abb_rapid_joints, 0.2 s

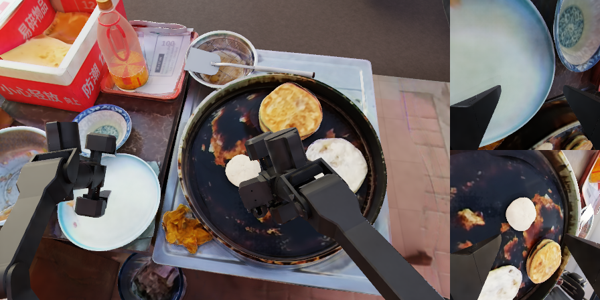R joints 18 92 72 -35 0 -91, 395 -119 144, 54 19 -82, 78 27 57, 86. L joints 3 113 89 -42 8 -73, 467 246 81, 40 -12 -91, 87 -25 42, 85. Camera 152 -3 753, 46 -6 -89, -13 -99 0
T_ROB_R: MoveAbsJ [18.1,91.6,71.6,-34.9,-0.5,-90.6], vmax, fine, tool0;
T_ROB_R: g_MoveTo 86.0;
T_ROB_L: MoveAbsJ [2.8,113.4,88.6,-42.0,8.0,-72.9], vmax, fine, tool0;
T_ROB_L: g_MoveTo 85.3;

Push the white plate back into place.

T_ROB_R: g_MoveTo 85.6;
T_ROB_L: MoveAbsJ [2.7,113.0,91.4,-45.2,8.0,-72.8], vmax, fine, tool0;
T_ROB_L: g_MoveTo 86.0;
